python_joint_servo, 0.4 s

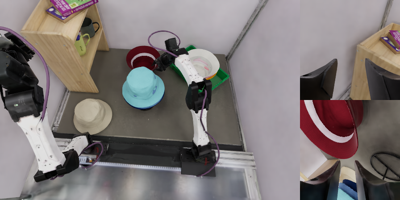R joints 21 130 124 -50 -15 68, 498 -36 158, 40 43 -81, -55 -59 -59, 25. L joints 20 56 99 -30 -21 -1, 216 451 570, 73 66 19, 66 -75 9, 50. Camera -164 -47 958, 47 3 -88, 7 -100 0
right.servo_j([0.367, 2.275, 2.171, -0.870, -0.253, 1.182])
right.gripper.move(0.025)
left.servo_j([0.342, 0.983, 1.725, -0.527, -0.374, -0.016])
left.gripper.move(0.050)

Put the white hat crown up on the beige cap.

right.servo_j([0.368, 2.276, 2.165, -0.868, -0.253, 1.181])
right.gripper.move(0.026)
